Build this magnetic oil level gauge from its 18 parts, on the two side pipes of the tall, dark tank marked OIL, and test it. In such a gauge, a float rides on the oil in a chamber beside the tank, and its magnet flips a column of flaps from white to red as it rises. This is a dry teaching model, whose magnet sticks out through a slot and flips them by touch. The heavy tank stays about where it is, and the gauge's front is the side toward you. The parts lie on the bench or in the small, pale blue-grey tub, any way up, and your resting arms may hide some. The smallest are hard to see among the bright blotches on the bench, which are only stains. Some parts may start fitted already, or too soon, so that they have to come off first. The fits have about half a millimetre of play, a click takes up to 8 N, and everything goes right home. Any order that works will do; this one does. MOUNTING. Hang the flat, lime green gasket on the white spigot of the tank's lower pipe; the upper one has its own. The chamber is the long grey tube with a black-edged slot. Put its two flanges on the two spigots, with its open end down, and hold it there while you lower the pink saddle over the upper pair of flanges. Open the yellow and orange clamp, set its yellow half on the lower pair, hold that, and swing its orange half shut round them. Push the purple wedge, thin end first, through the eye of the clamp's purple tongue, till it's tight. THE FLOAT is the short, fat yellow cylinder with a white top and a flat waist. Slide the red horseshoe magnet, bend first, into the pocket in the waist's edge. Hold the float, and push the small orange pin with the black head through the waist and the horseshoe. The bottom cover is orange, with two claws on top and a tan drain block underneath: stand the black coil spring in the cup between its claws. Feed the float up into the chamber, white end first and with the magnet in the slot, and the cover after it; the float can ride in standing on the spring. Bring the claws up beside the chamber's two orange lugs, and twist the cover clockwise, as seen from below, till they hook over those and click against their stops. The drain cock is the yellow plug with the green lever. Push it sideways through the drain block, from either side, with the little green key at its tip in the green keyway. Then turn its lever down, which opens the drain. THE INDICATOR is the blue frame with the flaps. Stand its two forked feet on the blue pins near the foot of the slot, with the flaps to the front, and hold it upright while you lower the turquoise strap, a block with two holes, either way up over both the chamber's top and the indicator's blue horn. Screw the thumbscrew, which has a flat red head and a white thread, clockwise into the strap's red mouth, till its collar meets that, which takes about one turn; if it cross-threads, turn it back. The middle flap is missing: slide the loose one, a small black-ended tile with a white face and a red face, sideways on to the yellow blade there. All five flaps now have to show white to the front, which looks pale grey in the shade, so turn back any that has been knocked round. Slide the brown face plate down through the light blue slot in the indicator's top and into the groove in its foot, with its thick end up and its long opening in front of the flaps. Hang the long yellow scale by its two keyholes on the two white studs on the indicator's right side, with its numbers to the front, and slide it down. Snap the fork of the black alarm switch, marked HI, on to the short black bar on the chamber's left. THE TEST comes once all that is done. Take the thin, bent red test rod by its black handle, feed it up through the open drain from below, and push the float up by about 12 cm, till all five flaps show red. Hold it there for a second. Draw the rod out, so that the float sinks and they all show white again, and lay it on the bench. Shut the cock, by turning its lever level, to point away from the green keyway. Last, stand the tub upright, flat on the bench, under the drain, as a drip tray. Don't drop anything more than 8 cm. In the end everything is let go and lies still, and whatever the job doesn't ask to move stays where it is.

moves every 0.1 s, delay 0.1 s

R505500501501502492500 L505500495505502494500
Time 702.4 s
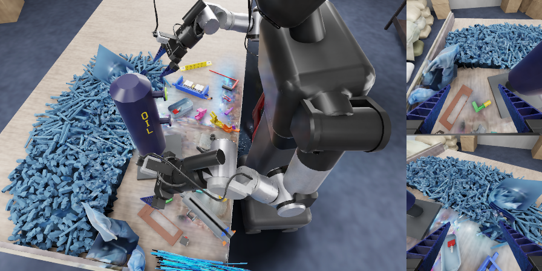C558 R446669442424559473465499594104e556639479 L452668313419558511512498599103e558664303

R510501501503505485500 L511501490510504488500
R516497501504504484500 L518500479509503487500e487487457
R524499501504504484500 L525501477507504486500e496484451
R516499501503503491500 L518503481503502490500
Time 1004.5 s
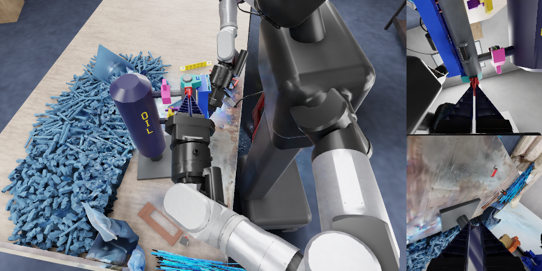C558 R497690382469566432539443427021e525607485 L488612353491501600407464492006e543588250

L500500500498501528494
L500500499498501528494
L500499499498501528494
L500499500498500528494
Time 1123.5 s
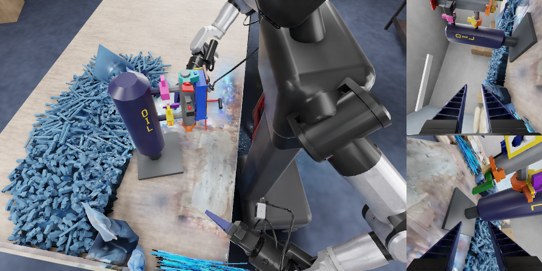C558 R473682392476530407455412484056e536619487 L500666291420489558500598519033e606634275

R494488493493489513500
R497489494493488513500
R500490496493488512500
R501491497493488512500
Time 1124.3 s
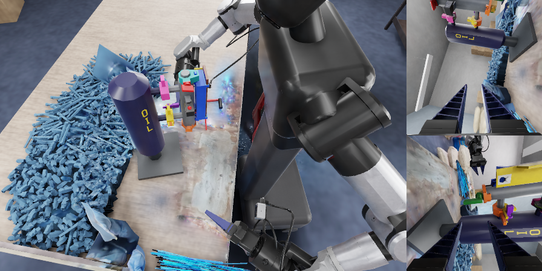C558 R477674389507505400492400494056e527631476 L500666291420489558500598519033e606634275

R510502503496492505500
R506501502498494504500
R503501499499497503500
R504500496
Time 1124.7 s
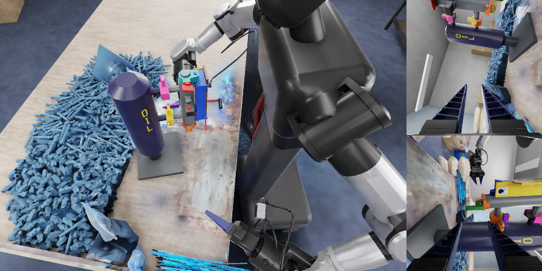C558 R480674390515502401499400498056e524634472 L500666291420489558500598519033e606634275

R505501494499498501500
R505501495499497501500e495500496
R504501495
R503500497499499501500
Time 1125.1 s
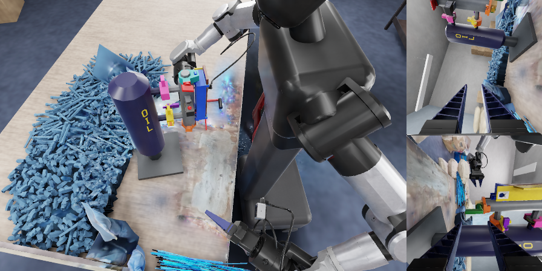C558 R482674388518501402500400499056e523634471 L500666291420489558500598519033e606634275

R502500498
hold
hold
hold
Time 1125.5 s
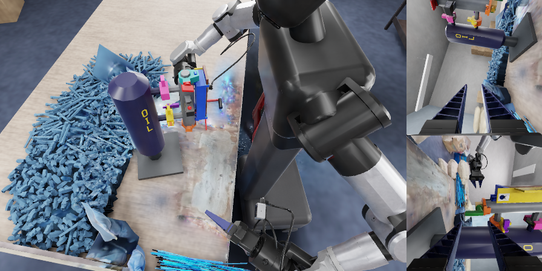C558 R482674388518500402500400500056e523634471 L500666291420489558500598519033e605634274

R489500494502507497478 L497501514501503499467
R479499488504515495478 L495502528502507499467
R483499491504515495487 L494501537502507499481
R490499494503512494500 L493502537501505499500
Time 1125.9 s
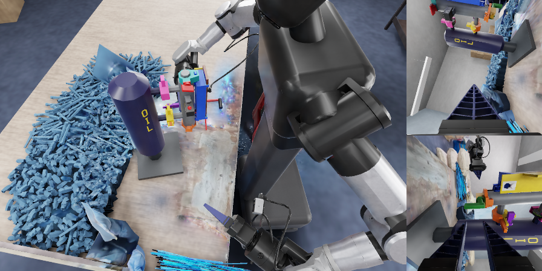C558 R476674384502504400495400496035e527633475 L498667300423489563503598520000e604636275

R490500496503510494500 L494501536502504500500
R492500497503510494500 L494500536502504500500
R492502499503511494500 L493501537501504500500
R494503500503511494500 L493500536501504500500
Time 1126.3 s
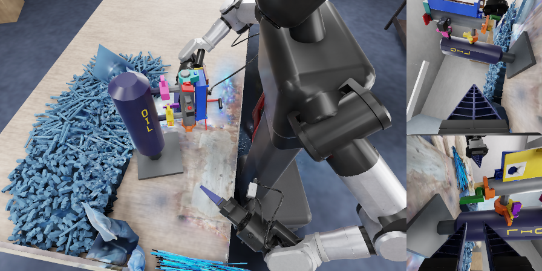C558 R471675383486510401485401493035e532630479 L495668314426488567505597522000e603639276

R495503502503510494500 L493500536501503500500
R497504504503510493500 L493500537501503500500
R497505504503510493500 L493499536501504500500
R499505504503509492500 L492499536501504500500
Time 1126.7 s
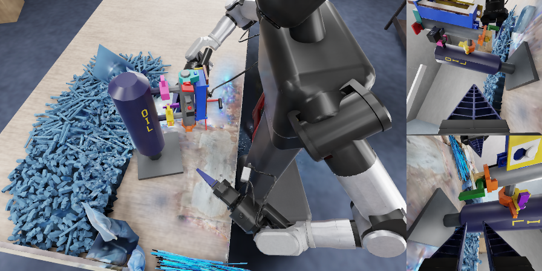C558 R469677384473516405474404491035e537628483 L492668329429488570506597523000e600643279

R499506506503509492500 L491500536501504500500
R500506507503510492500 L492499536502504500500
R502508508504511491500 L491499536502504500500
R504510510504511490500 L490499536502504499500
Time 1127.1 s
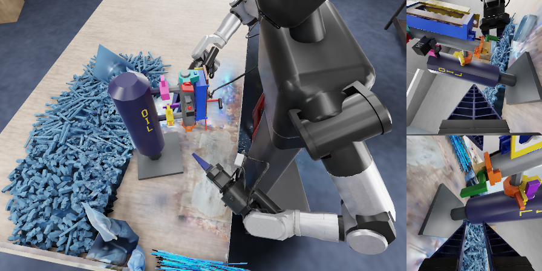C558 R469681387461525411461408491035e542626486 L488669343433487573508597524000e595648281

R504507507503508492500 L492498526501503500500
R506509509504508491500 L492497521501503500500
R507513513506511488500 L489498521501504499500
R511516516507512486500 L487497521501503500500
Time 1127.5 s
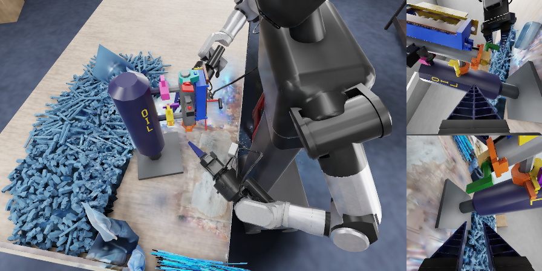C558 R471686392453538420447416491035e546623488 L484668353436486576510596526000e590652282

R514515516506511486500 L487497518
R516515517507511486500 L493499511
R517516517508510486500 L499500504
R519516517508509487500
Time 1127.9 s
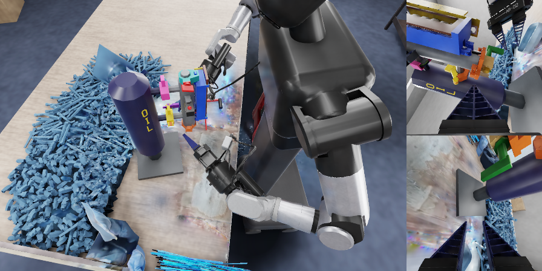C558 R477693400451556433429430493035e550619490 L481667357437486576509596526000e585654283

R521517518509509486500
R523516518509509486500
R523515518510508486500
R525515518510508486500
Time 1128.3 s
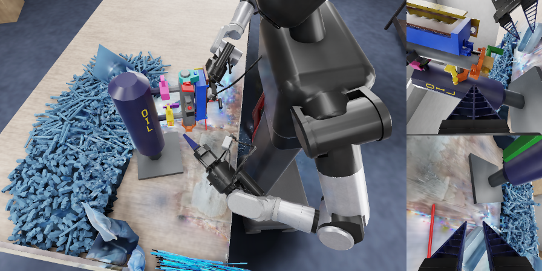C558 R486700408457574449415447495035e549616491 L481667357437486576509596526000e585654283

R525513518511507486500
R527513519512506486500
R525511519512505487500
R526509518512505487500
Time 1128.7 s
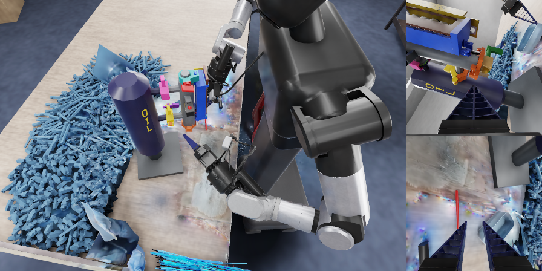C558 R495706416467588465407464496035e546616491 L481667357437486576509596526000e585654283

R526508517513504487500
R526506517513503488500
R524504517514503488500
R523502517515502488500
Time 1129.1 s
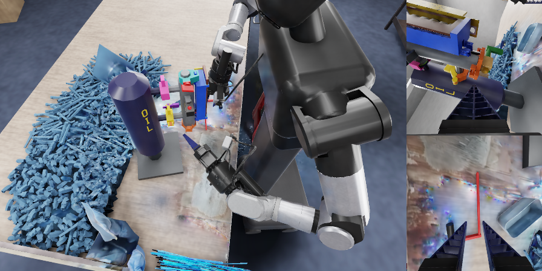C558 R506709424484598485402483497035e542619488 L481667357437486576510596526000e585654283

R518500514513500490500
R511500510509500494500e493512492
R509499509508500495500e492512491
R509498509509500495500
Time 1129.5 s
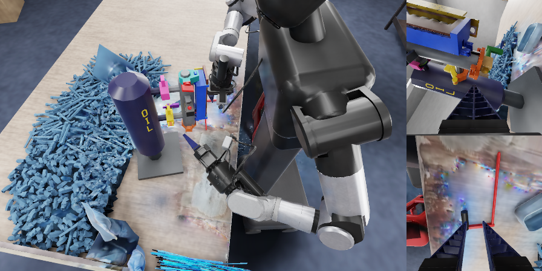C558 R514709430497600504400498496035e536626484 L481667357437486576510596526000e585654283

R507498508508500496500
R507499506506500496500
R504499504504500497500e486495496
R502502503503500499500e486492498
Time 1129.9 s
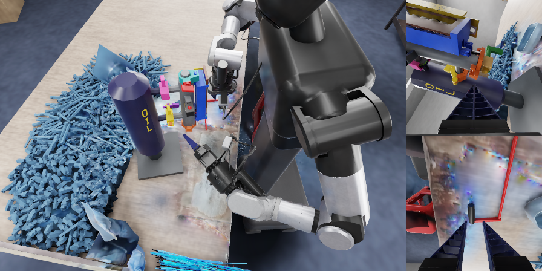C558 R517709433503599512400503496035e533628481 L481667357437486576510596526000e585654283

R500503505503499499500
R503504505503500498500
R502504504
R502505503503500499500e490496497
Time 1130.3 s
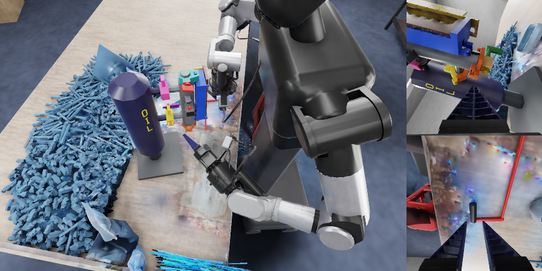C558 R518710434505599516400505496035e528627480 L481667357437486576510596526000e585654283

R502504503e488494497
hold
hold
hold
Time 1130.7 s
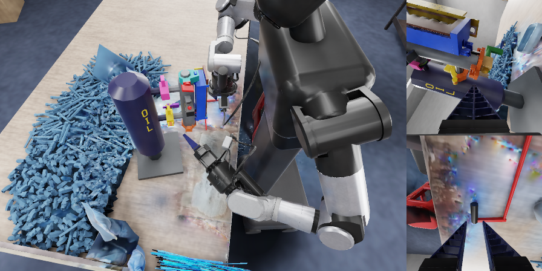C558 R518711435505598518400506496035e526626479 L481667357437486576510596526000e585654283

hold
R500508502 L498499504
R501515503 L496499507
R503514503 L496497507
R502511502 L499498504
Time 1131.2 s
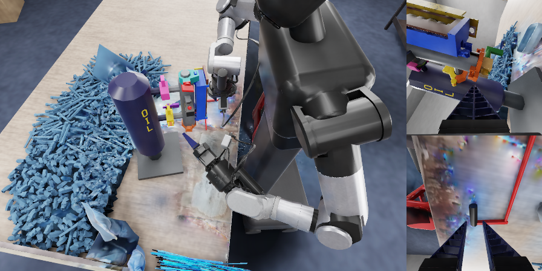C558 R518715436505598518400506496035e527627479 L480667359437486576510596525000e585655283

R501510501e496498499 L500498503
R501509501e495497499 L501499502
R500507502
R500506502 L501500501
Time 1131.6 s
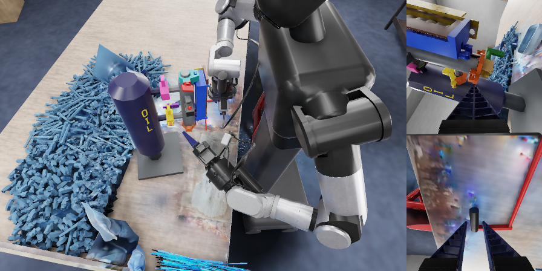C558 R518719436505598518400506496035e526627479 L480667360437486577510596526000e584655284

R501504501 L501499502
R501502500 L502499502
L503499501
L504499501
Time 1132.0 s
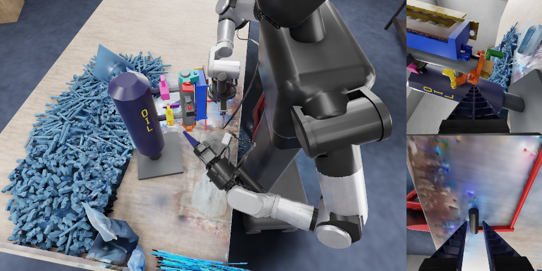C558 R518720437505598518400506496035e527627479 L481667360437486576510596526000e585655284

L504499501
R501501499500499500466 L502499501
R501501499500499500466e496497499 L501499501
R501500500500500500480e496496500 L501499502
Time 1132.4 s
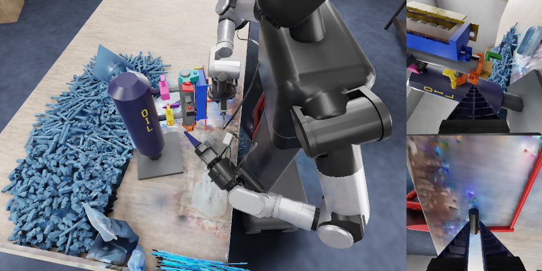C558 R519720437505598518400506496019e527627478 L481667360437486576510596526000e586654284

R500500500500500500483 L501499502
R500500500500500500483
R500500500500500500483
hold
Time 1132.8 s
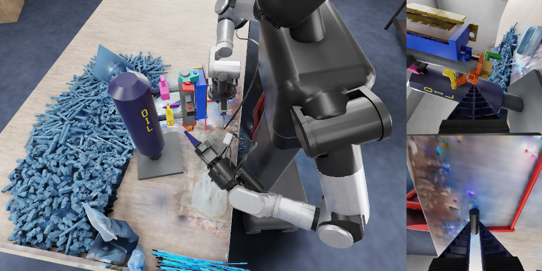C558 R519720437505598518400506495018e526626478 L482667360437486576510596526000e586655284

hold
hold
hold
R500490500 L500500500
R500480499498501500490 L500500499
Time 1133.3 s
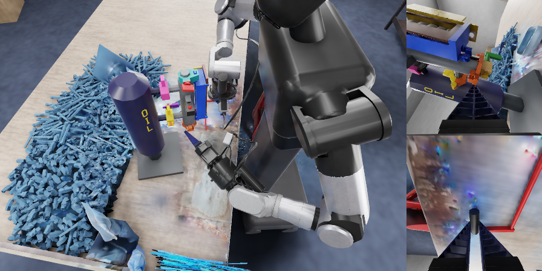C558 R519719437506598518400507496018e526625479 L482667361437486576510596526000e586655284

R494485495493504505490
R492495490488507508490
R495499487486508508490
R494499485486508508490
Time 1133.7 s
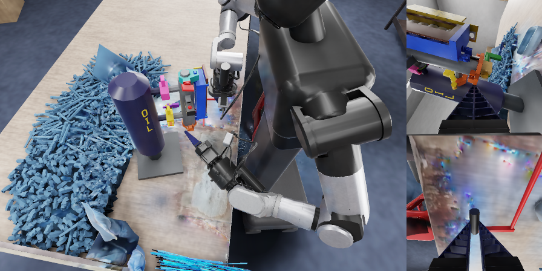C558 R517715433499600506400499502018e530620484 L482667361437486577510596526000e586655284

R494499481485508508490
R494498478485508508490
R495498474486507508490
R494498472486506508490
